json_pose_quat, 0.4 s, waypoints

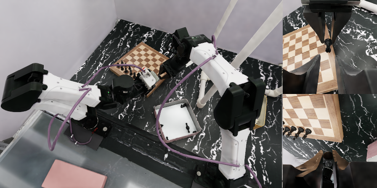R 320 77 121, 11 32 -94, -45 -83 -33, 17. L 261 104 141, 88 -45 -14, -47 -82 -32, 26. Camera -120 -10 712, 45 20 -87, 42 -91 1
{"right": {"position": [0.320, 0.077, 0.121], "rotation": [0.169, -0.957, 0.236, -0.016], "gripper": 0.017}, "left": {"position": [0.261, 0.104, 0.141], "rotation": [0.047, 0.697, -0.293, 0.653], "gripper": 0.026}}

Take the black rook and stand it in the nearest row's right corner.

{"right": {"position": [0.322, 0.078, 0.121], "rotation": [0.170, -0.955, 0.242, -0.014], "gripper": 0.011}, "left": {"position": [0.288, 0.095, 0.130], "rotation": [0.060, 0.689, -0.304, 0.655]}}
